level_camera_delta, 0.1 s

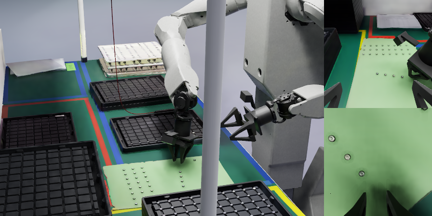R 58 852 1570, -11 98 -17, -85 0 53, 26. L 212 701 1482, -92 32 -22, -23 0 97, 89. Camera 891, 0 39 92, 100 0 0

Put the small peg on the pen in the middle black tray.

R499500501500500499501 L500498498500500500499
